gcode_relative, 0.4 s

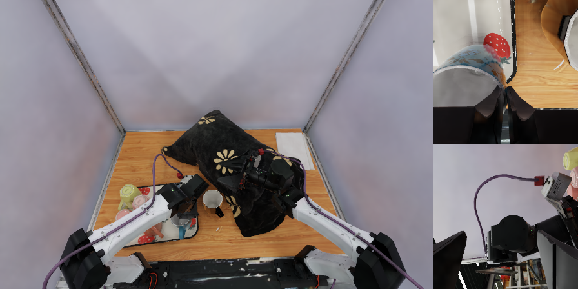R 267 -4 315, 46 89 -2, -18 7 -98, 80. L 190 122 115, 31 -3 -95, 2 -100 4, 6. Camera -66 33 891, 62 -3 -79, -4 -100 1

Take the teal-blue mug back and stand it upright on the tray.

T1 G91 G1 X0.0 Y0.0 Z0.0 A0.0 B0.0 C0.0 S80.3
T2 G91 G1 X-0.1 Y0.5 Z0.3 A-0.1 B-0.3 C0.1 S0.0
